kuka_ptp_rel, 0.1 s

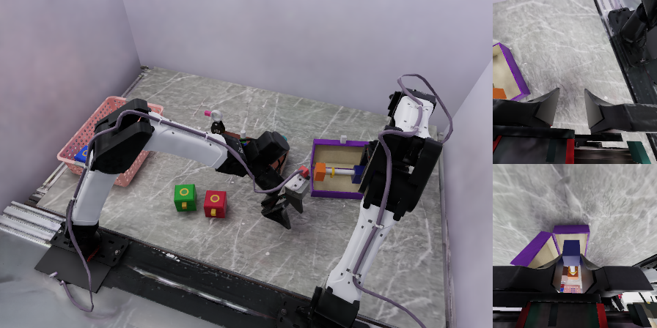R joints -8 126 110 -75 0 68, 410 -334 80, -1 0 -100, -97 -24 1, 34. L joints -55 123 84 -6 43 33, 218 -181 65, -25 -82 -51, -96 29 1, 56. Camera -211 -204 799, 59 21 -78, 33 -95 -1

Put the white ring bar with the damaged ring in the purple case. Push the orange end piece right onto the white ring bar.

R: PTP_REL {A1 0.03, A2 0.02, A3 0.05, A4 -0.05, A5 0.00, A6 0.02}
R: GRIP(0.0)
L: GRIP(56.1)
